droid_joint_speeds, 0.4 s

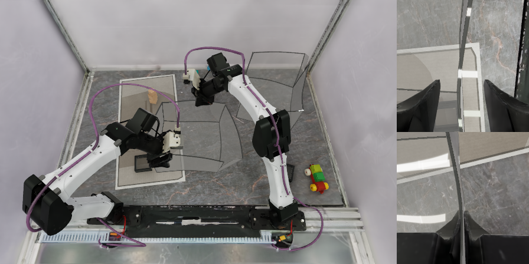R joints 27 129 123 -55 -38 -48, 427 10 147, 5 72 -69, 100 -8 -1, 3. L joints -34 69 56 -50 31 45, 181 104 147, 3 -65 -76, -100 -7 3, 54. Camera -167 -24 966, 49 2 -87, 3 -100 -1

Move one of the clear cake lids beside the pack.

[0.00, 0.00, 0.00, 0.00, 0.00, 0.00, 1.00, -0.02, 0.00, -0.01, 0.01, -0.01, -0.02, 0.37]
